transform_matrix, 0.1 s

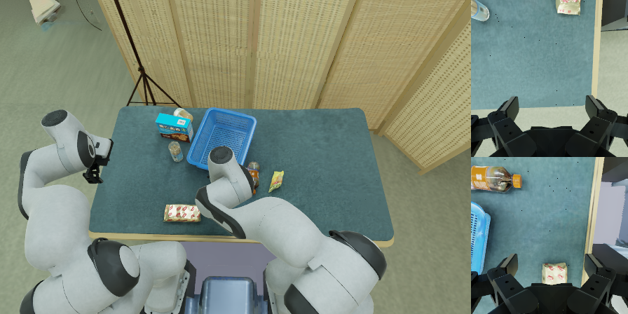R 285 26 219, 1 1 -100, -100 -4 -1, 85. L 325 478 319, 0 0 -100, -100 1 0, 85. Camera -120 -33 1264, 48 2 -88, 4 -100 0
right matrix: 0.044 -0.999 0.008 0.285 -0.999 -0.044 0.011 0.026 -0.010 -0.009 -1.000 0.219; gripper: 0.085
left matrix: -0.012 -1.000 0.001 0.325 -1.000 0.012 0.000 0.478 0.000 -0.001 -1.000 0.319; gripper: 0.085

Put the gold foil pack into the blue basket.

right matrix: 0.041 -0.999 0.006 0.277 -0.999 -0.041 0.009 0.085 -0.009 -0.007 -1.000 0.196
left matrix: -0.014 -1.000 -0.002 0.325 -1.000 0.014 0.001 0.484 -0.001 0.002 -1.000 0.319
